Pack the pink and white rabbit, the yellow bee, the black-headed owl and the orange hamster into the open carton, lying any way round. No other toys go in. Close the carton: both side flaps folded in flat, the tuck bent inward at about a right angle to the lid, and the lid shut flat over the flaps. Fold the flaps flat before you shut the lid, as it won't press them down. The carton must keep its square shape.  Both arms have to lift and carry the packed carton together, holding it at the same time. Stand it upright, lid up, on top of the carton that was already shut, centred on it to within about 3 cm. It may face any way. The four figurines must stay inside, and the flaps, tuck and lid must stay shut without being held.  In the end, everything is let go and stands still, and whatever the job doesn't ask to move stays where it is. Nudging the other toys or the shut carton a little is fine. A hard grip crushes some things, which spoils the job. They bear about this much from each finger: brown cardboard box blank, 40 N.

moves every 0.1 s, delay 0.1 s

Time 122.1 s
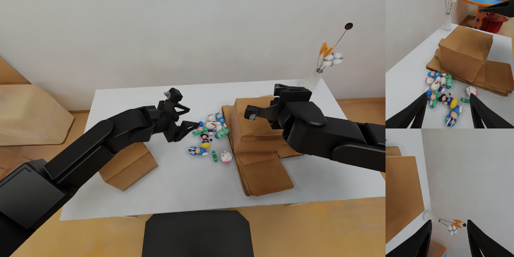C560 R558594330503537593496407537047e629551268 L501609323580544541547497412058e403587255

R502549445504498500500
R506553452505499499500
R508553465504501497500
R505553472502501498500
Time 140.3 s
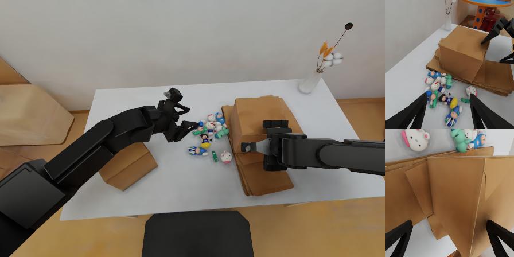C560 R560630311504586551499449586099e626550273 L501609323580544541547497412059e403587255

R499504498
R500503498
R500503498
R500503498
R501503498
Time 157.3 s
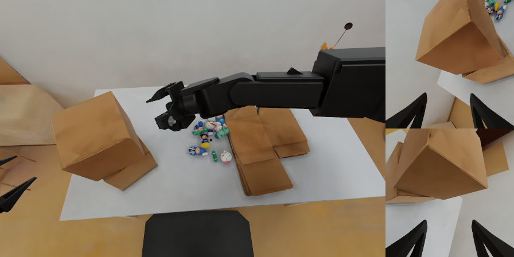C560 R474595319415551515466426558058e588546305 L405596281544541580534575443059e368506245

R541543479490512489490
R542553468487512487490
R542557462486512486490
R542553465487512487490
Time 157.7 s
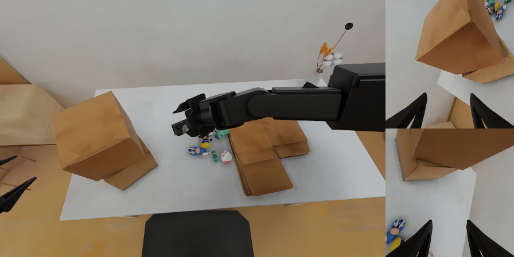C560 R491609319430566527469438571044e597549300 L405596281544541580534575443059e368506245

R543552468488513487490
R544553468487514486490
R543553466487513487490
R544553469488514486490
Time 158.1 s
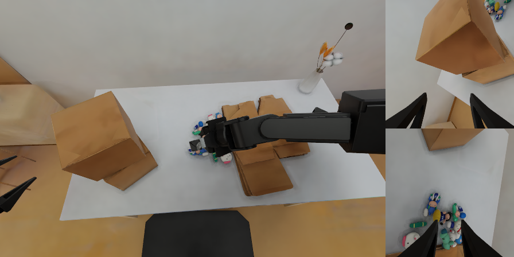C560 R509628312451582530475454585028e603555293 L405596281544541580534575443059e368506245

R547554471487515485490
R548554473488515485490
R542550476489513487491
R535547477490510489493
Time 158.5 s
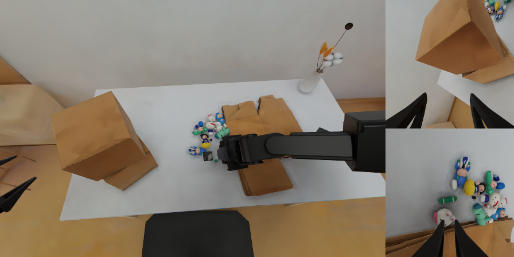C560 R527645306474593527487469594011e606561287 L405596281544541580534575443059e368506245

R520541484494506494495
R509538487496503497495
R503536488496501498500
R496534489497499499500
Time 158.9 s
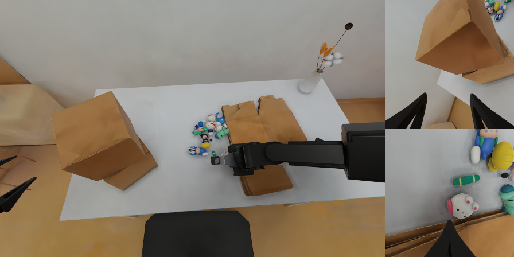C560 R536658304483596523494476597000e606565284 L405596281544541580534575443059e368506245

R496524494
R498515496497499499505
R497509499
R495506503
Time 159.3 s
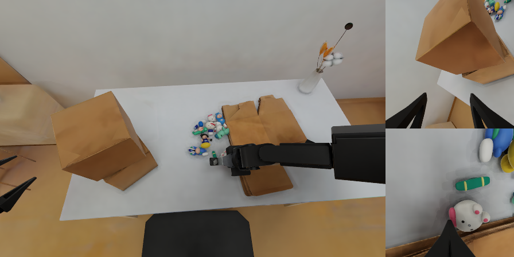C560 R536665306484596522493477597000e602568285 L405596281544541580534575443059e368506245

R493504505
R493502509
R494500510
R494500508
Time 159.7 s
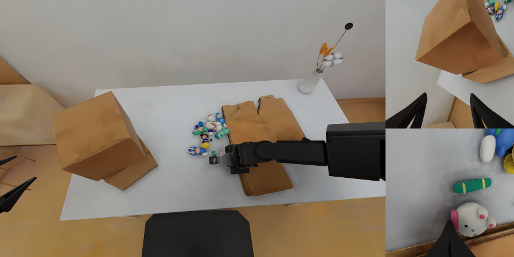C560 R536666308485597521492478597000e601568286 L405596281544541580534575443059e368506245

R495498497
R495495490
R495487483
R495480477
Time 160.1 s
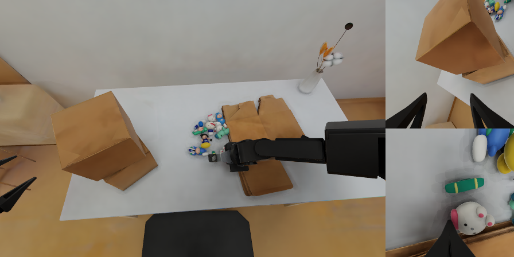C560 R535665309485597521492477597000e601567287 L405596281544541580534575443059e368506245

R496468475
R494458476499499503500
R490456481500498504500
R490462484500498504500
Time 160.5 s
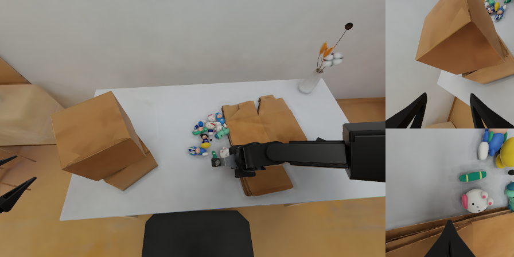C560 R537654301487597521493478597000e607564284 L405596281544541580534575443059e368506245

R491478488499498503500
R493490492
R495497496
R495497497
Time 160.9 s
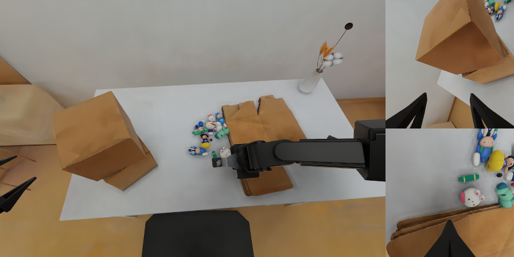C560 R536647299484597521492478597000e611561284 L405596281544541580534575443059e368506245

R495497497
R496498497
R497498498
R498499499
R498500499
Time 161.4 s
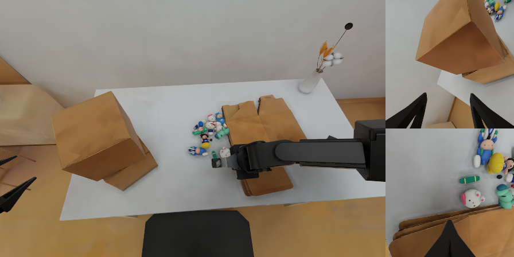C560 R535647298484597520492478597000e611561284 L405596281544541580534575443059e368506245

hold
hold
hold
hold
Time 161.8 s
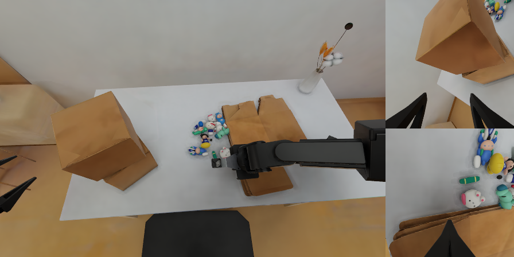C560 R535647298484597520492478597000e611561284 L405596281544541580534575443059e368506245

hold
hold
hold
hold
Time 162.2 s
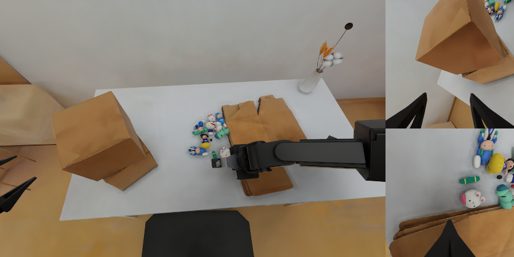C560 R535647298484597520492478597000e611561284 L405596281544541580534575443059e368506245

hold
hold
hold
hold
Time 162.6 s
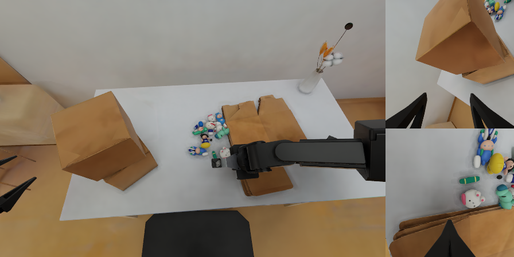C560 R535647298484597520492478597000e611561284 L405596281544541580534575443059e368506245

done
